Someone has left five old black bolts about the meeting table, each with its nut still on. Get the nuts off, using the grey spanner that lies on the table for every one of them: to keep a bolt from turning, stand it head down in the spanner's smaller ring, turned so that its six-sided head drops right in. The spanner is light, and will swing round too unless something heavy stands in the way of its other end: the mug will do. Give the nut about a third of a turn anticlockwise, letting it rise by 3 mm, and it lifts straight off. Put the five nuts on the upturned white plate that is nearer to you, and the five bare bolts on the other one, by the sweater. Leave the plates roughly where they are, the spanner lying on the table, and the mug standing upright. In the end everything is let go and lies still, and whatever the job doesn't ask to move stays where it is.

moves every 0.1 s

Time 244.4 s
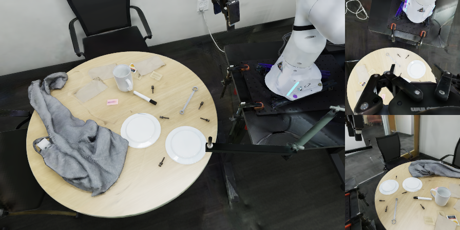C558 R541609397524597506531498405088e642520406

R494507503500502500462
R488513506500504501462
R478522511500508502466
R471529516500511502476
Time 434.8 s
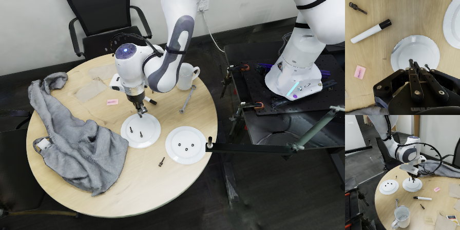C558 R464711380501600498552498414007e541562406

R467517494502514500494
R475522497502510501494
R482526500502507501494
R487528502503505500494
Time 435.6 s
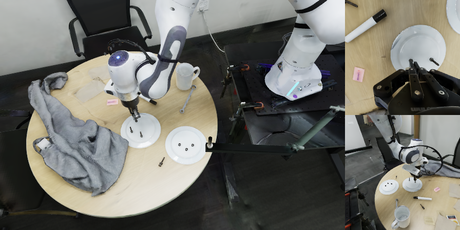C558 R459716378502600498544497410007e538570404

R490522503503503501494
R490520503502503501494
R490518503502502502494
R490515503502502502494
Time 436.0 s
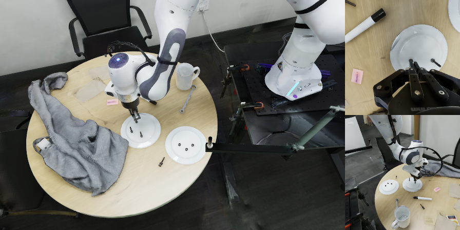C558 R459718378502600498543497410007e537572404

R490514503503502502494
R490513503503502502494
R490513503503502502494
R491512502502502502494
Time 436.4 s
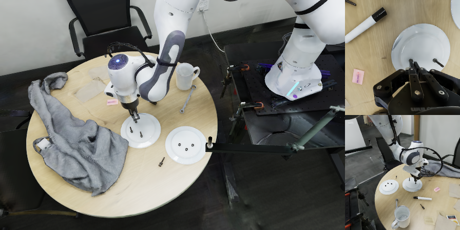C558 R458720379502600499542499409007e537573403

R493509500
R495505500
R496502501
R498499501
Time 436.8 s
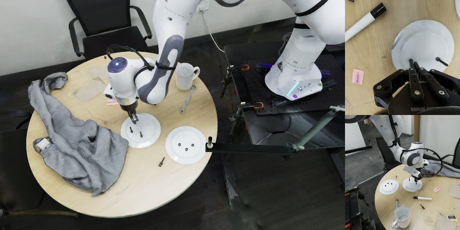C558 R456722379501600500541500409007e536575401

hold
hold
hold
R502500501
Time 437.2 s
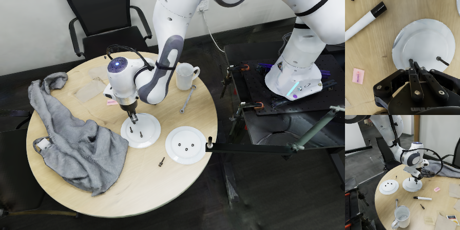C558 R456722379500600500541500409007e536575402

R502500501
R502499501
R502499501
R502499501
R502499501
R502499501
R502499500
R502499500
R502499499
R502499499
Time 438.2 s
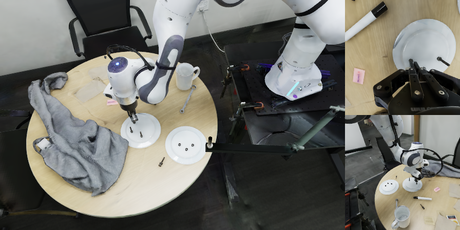C558 R456722379500600500541500409007e536575402

R502499499500500499522
R502499499500500499522
R502499499500500499520
R501498499500500500510
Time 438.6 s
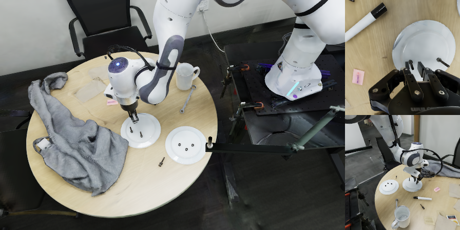C558 R457722379500600500542500409028e536575402

R500498499
R500498499
R499498500
R499498500
R499498500
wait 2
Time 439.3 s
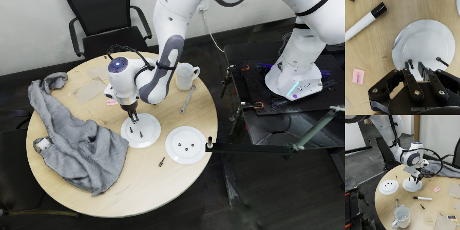C558 R456722379500600500542500409029e536575402

R501490500
R501482500
R504474507503495499508
R507470514506491499508
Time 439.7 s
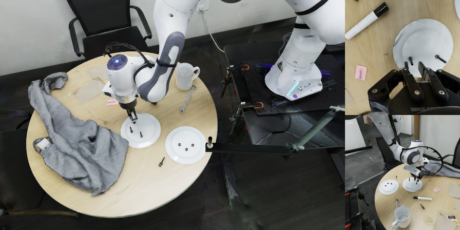C558 R455718379499600501543501410034e537572402

R513477524510485498505
R516486531513481497500
R518494536515478496500
R518498537516477496500
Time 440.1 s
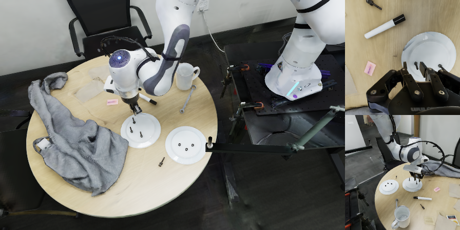C558 R459713387498599511557510419037e539566402

R517499536516476495500
R516497535516476494500
R514496535517476493500
R513495535517477493500
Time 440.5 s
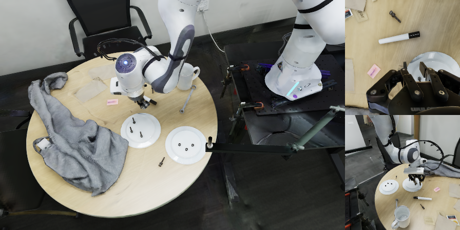C558 R463714397498597525574518436037e540564399

R513495535517477492500
R513495535517477491500
R513495535517477490500
R512495535517478490500
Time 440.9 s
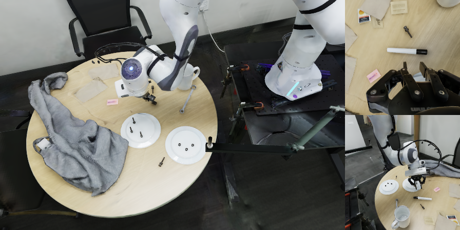C558 R467714407497592539587521456037e540564396

R512495535517478489500
R511494535517479489500
R511494534517479488500
R510494534517479487500
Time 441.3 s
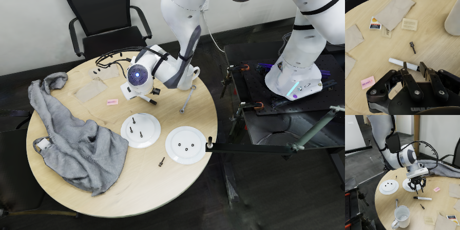C558 R471714417497585552596517478037e540563394

R510495533517480486500
R510497533517480486500
R508508529515483487500
R505518523513487489500
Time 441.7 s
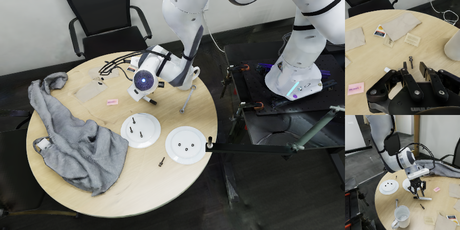C558 R475713425496578563600508497037e540564391

R503525518510490491500
R499526514509491493500
R493520510507493495500
R489517507506495497500
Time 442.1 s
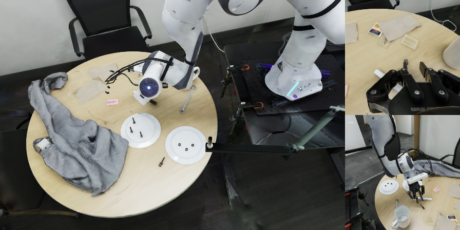C558 R478719429497575567600502503037e539569390

R487515505505496498500
R487514505504497498500
R488514504504497498500
R488515504504497498500
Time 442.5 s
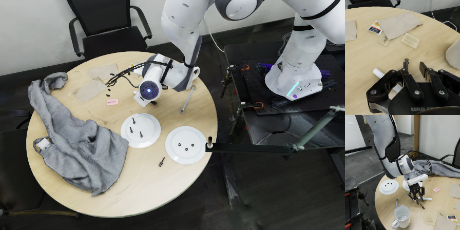C558 R478722429497574567600501504037e538572389

R489515504504497499500
R489514504503498499500
R489511504503498499500
R489508503503498499500
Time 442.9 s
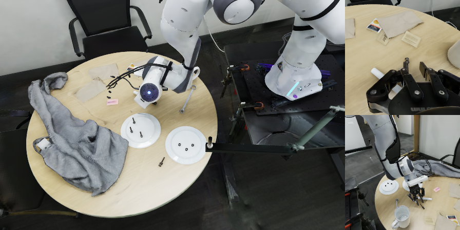C558 R478724429497574568600500505037e537574389

R489506503503498499500
R490506503503498499500
R490505503503498499500
R490505503503498499500
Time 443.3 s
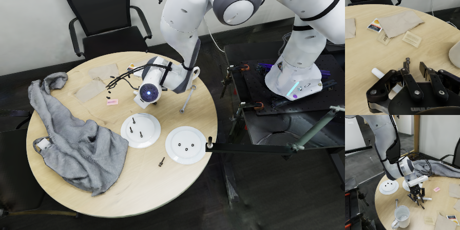C558 R477725430496573568600500505037e537575389

R491505502503498499500
R494504501
R497503500
hold
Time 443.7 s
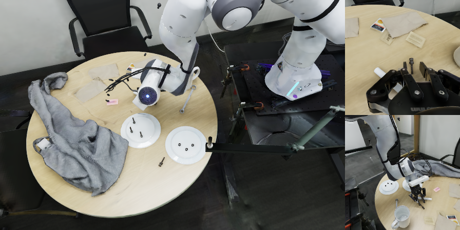C558 R475726430495571570600500507037e536578388

hold
R502498500
R502498500
R503498500
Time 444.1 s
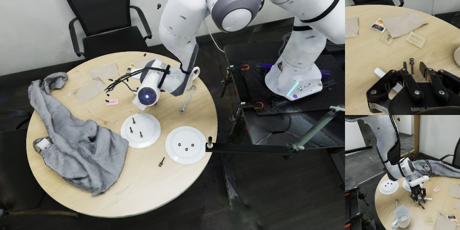C558 R474726430495571570600500507037e536578388

R502498499
R502498499
R502498499
R502498499
R502498499
R502498499
R502498499
R502498499
R502498500
R502499500
R502499500
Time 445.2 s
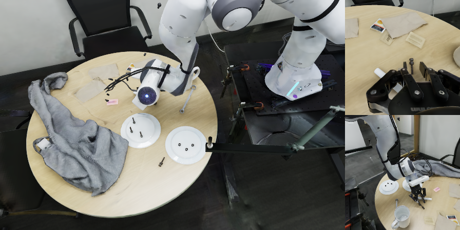C558 R475726430496572570600500507037e536578388

hold
hold
hold
hold
hold
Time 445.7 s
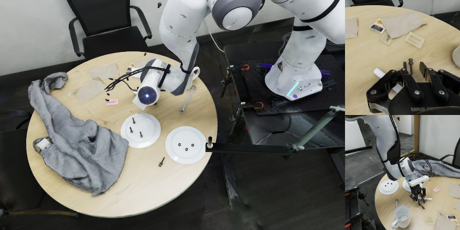C558 R475726430496572570600499506037e536577388

R500505499499500500488
R499508499499499500488
R499510499499499500491
R499513499
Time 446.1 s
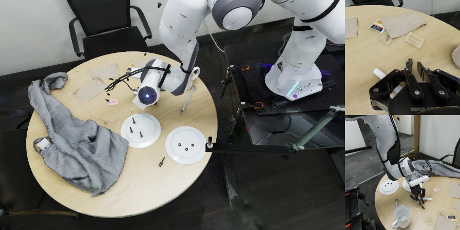C558 R475726430496572570600499507024e536577388

R498516499
R498517499
R497517499
R495517499
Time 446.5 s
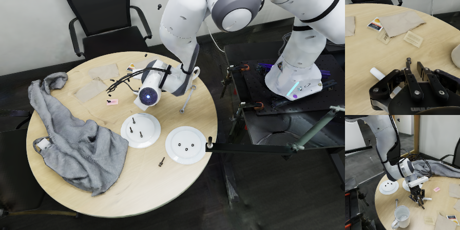C558 R477727430497571570600498507024e536578388

R493516499
R492514498
R491513498
R490513498
R490512498
